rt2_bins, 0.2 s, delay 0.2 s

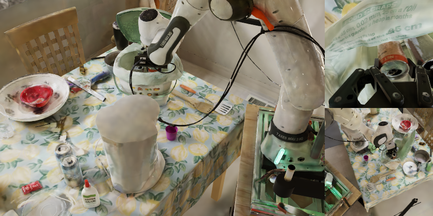R 566 -305 169, 5 -34 -94, 99 15 0, 56. Camera 198 908 1058, 20 -72 -66, -96 -26 0

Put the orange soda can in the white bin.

0 127 128 128 128 128 128 93
